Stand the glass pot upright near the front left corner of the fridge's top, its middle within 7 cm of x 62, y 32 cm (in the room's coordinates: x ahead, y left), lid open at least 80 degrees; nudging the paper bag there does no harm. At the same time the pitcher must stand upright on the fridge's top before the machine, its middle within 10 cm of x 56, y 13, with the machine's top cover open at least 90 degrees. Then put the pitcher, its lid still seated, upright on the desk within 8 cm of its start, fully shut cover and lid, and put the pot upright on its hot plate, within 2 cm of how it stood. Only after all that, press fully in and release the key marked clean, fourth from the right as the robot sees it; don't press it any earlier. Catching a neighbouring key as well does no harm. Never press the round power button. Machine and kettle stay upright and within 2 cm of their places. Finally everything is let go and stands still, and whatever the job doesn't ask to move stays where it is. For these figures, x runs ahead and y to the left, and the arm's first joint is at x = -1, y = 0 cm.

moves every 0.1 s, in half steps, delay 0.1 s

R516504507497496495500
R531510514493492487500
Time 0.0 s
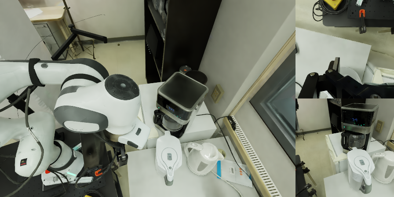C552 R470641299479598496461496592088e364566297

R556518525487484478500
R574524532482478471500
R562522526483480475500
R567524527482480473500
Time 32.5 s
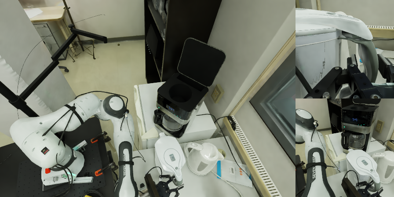C552 R544720287591507541541500409039e449665362

R522500498502508502500
R518502496502508502500
R513502495502508502500
R509502494502508502500
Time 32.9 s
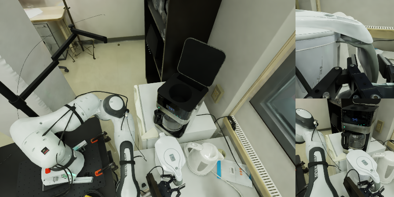C552 R546720288591507541541500409039e449664362

R509502494502508502500
R507502495502508502500
R507502496502508502500
hold
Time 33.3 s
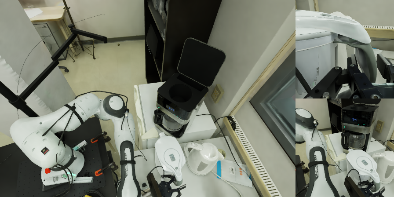C552 R547720287592507539539500408039e449664362

hold
hold
R496502503
R494504501
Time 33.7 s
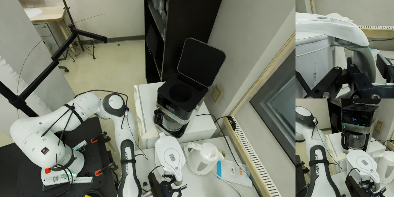C552 R548719287592507538538501407039e449662363

R494504501
R494504501
R494502501
R496500501
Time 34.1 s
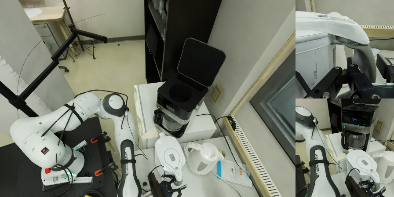C552 R547720287592507537537501407039e449662363

hold
R496498501
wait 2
R498498502
hold
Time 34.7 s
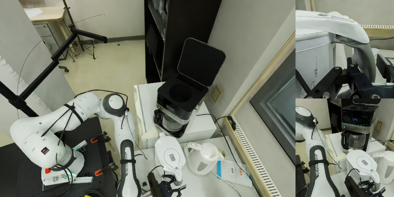C552 R547720287593507537537501407039e449662363

hold
hold
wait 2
R500498500500500498462
R500498500500500498462
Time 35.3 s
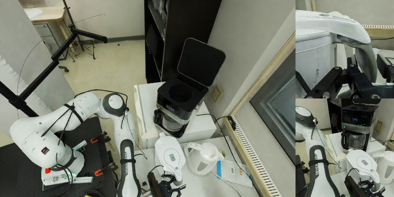C552 R547720287592507537537501407036e449662363

R500498500500500498466
R500498500500500498475
R500498500502500500475
R500498500502500500475
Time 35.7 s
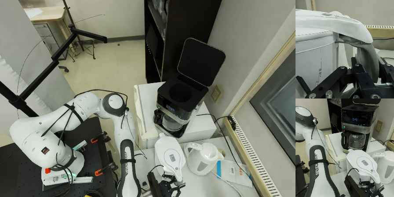C552 R547720287592507537538500407026e449662363

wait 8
R502496500504500501490
R502496500509500502490
R500492500515500505490
R502488500522500508490
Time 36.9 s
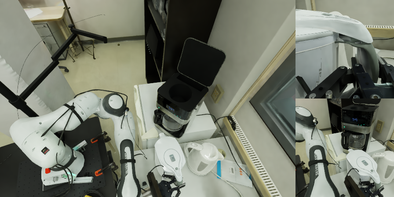C552 R547720287593507537537501407026e449662363

R502482500526500509490
R502478500529500511490
R502474500529500511490e508484498
R502470500531500510490e508484498
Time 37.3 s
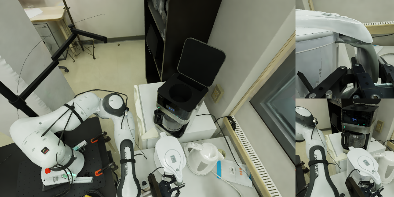C552 R546721287592507537536512408026e449662363

R504464499528500509490
R504458499524500507490
R502454500520500506490
R502450502515498505490e498482509
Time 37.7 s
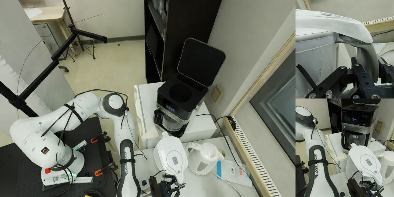C552 R547719287593507537535524409026e449662363

R501450504513498505490e494484511
R501452506511498504490
R502462508509498502490
R501472506507498503490
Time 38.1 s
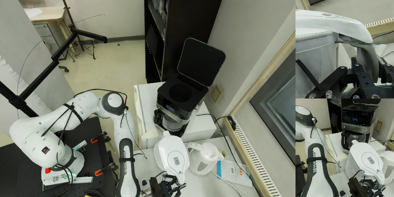C552 R547715286593507537534529411026e448662364

R501476504
R503478504
R503478504
R503478504
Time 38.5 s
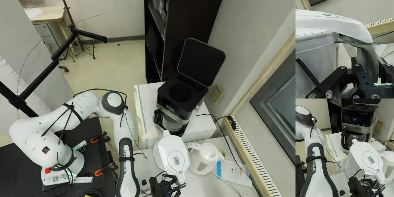C552 R547714286592507537534530411026e448661364

R503480504
R500486502
R500492502
R500496502
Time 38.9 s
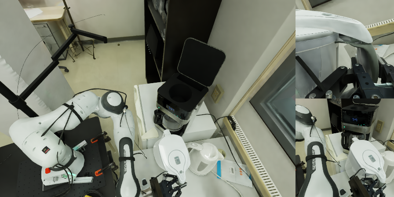C552 R547712287592507538534531412026e448661365

hold
hold
hold
hold
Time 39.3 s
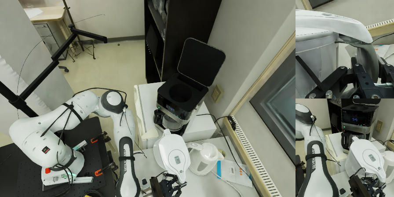C552 R547712287592507538534532412026e448659365

hold
R491492494493506497490
R479482488489512496490
R464462481480520494490
R451446477474530491490
R444436475471538489490
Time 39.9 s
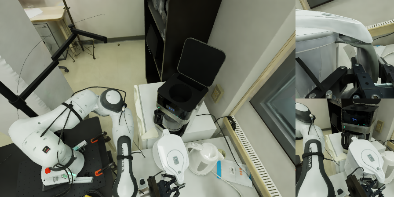C552 R544710285594508534531528409026e446658367

R438428476469540488490
R436430478473544489490
R436434478476546491490
R439442480480550492490e398414563
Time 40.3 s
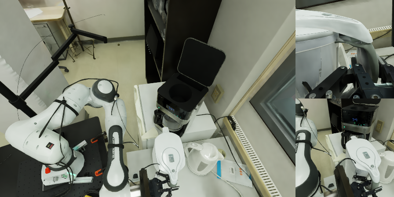C552 R535702281598510516514516402026e436650376

R442446483484552493490e395408556
R442448485486552493490
R445450489488550492490
R462456491490538492490
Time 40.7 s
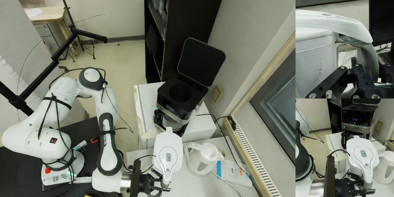C552 R525698278599510491490509401026e422640384

R467458490491536494490
R473458485491534494490
R476458484490532492490e453458507
R480458492490528492490e455468507
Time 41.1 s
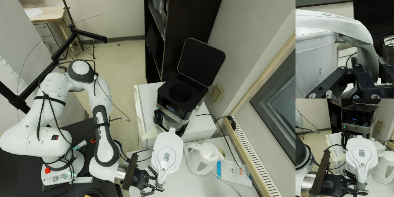C552 R519696277596511474473507404026e413631387

R485460495491522494490
R487462498491520494490
R489460498491520494490
R491460498490520492490
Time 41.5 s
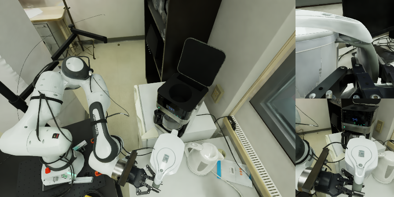C552 R515695275592511463462506408026e409626387

R496462499492516491490
R500464502493512493490
R507466503493508493490
R509466504493506493490
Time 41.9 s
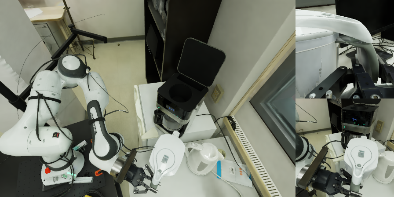C552 R513694275590510458457506410026e406625387

R511468504493504493490
R511468504493504493490
R511474506493502495490
R509484506495500497490
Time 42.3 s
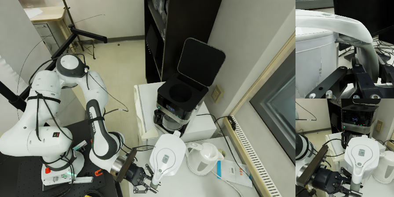C552 R513691274589507456456505411026e405624387

R507492505
R504498501
R504500497
R504500497
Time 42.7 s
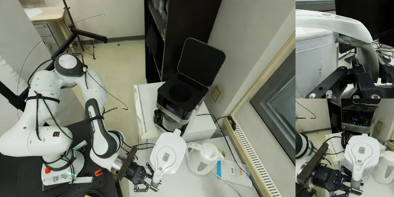C552 R514690275590506456456504410026e404624387

R504500497
R504500497
R504500497
R504500497
R504500497
R501500496
R501500496
R501502496
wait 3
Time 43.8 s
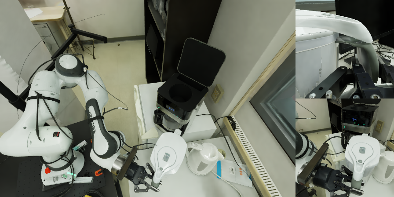C552 R514690275590506456456504410026e404624387

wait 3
Re511476492
Re521450482
Re533424471
R499502504e541400459
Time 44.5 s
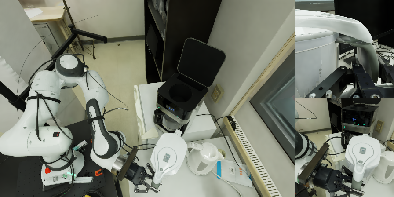C552 R514690274589506456455503411026e406623387

R499502504e547384448
R495500503e545378440
R491500504e540380435
R491498506e534390434
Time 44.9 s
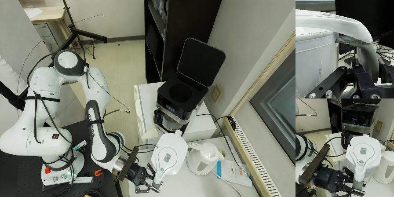C552 R514690274590506456456503410026e412610380

R495498507e529402433
R500498508e527414433
R504500507e529426433
R505500505e529434433
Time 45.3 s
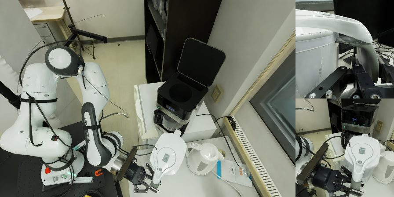C552 R513690275589506456455504411026e416597372

R507500503e529440431
R505502503e529444429
R503504504e528446425
R501506506e527448421
